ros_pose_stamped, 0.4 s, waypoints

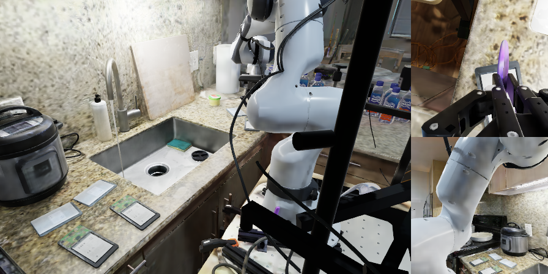R 274 -494 74, -11 32 -94, 98 17 -6, 12. Camera -89 639 577, 42 -78 -47, -88 -48 0
pose: {position: {x: 0.2741, y: -0.4941, z: 0.0743}, orientation: {x: -0.639, y: -0.750, z: -0.086, w: 0.150}}
gripper: {position: 0.0118}

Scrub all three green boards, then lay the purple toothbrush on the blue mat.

pose: {position: {x: 0.2716, y: -0.4850, z: 0.0564}, orientation: {x: -0.639, y: -0.749, z: -0.085, w: 0.151}}
gripper: {position: 0.0003}
